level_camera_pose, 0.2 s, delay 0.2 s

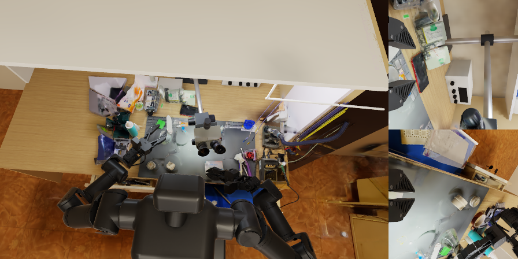R 98 1247 235, -75 60 29, -5 -48 87, 10. L -168 1216 477, 60 20 77, 79 0 -61, 52. Camera 1326, 1 93 36, 100 -1 0
R524812309425560529495452587010 L458804369560520577579500439052

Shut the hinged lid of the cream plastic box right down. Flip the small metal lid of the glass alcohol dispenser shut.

R516810308428563528486447584034 L458809368560521577579500439053
